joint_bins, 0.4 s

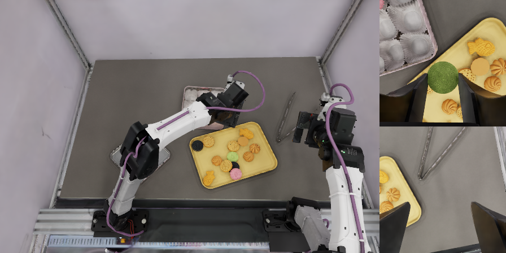R joints -11 47 51 -44 1 0, 241 -351 198, 74 -15 -66, -20 -98 0, 87. L joints -52 123 111 -44 -16 -25, 349 -85 125, 54 -24 -80, -39 -92 2, 43. Camera -159 13 965, 49 4 -87, 1 -100 -4

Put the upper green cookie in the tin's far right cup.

128 128 128 128 128 128 255 170 157 163 152 193 203 0
